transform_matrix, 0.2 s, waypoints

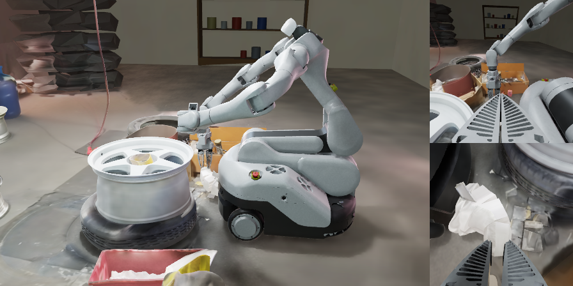R 462 -247 163, -7 27 -96, 100 2 -7, 25. L 429 55 510, -2 -92 -38, -100 0 3, 0. Camera 109 1775 1073, 14 -93 -34, -99 -15 0
right matrix: -0.005 0.998 -0.069 0.462 0.963 0.024 0.270 -0.247 0.271 -0.065 -0.960 0.163; gripper: 0.025
left matrix: 0.029 -0.999 -0.016 0.429 -0.384 0.004 -0.923 0.055 0.923 0.033 -0.384 0.510; gripper: 0.000

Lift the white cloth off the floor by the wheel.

right matrix: -0.009 0.998 -0.064 0.462 0.962 0.026 0.271 -0.248 0.272 -0.059 -0.960 0.162; gripper: 0.018
left matrix: 0.021 -1.000 -0.014 0.429 -0.384 0.005 -0.923 0.055 0.923 0.025 -0.384 0.510
